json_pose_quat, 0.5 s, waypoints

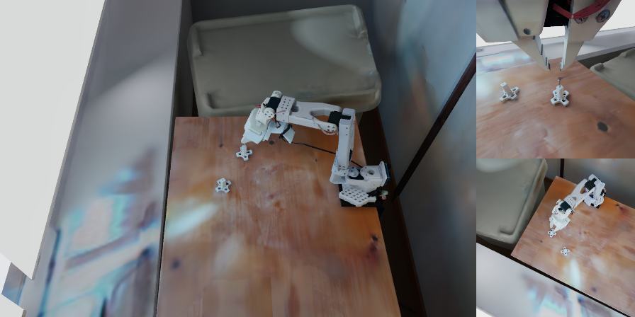R 256 -101 85, 37 -14 -92, -33 -94 1, 15. Camera 267 555 915, 1 -58 -82, -100 -2 0
{"arm": {"position": [0.256, -0.101, 0.085], "rotation": [0.039, 0.965, -0.162, 0.200], "gripper": 0.015}}

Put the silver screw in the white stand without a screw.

{"arm": {"position": [0.259, -0.112, 0.058], "rotation": [0.042, 0.961, -0.181, 0.203]}}
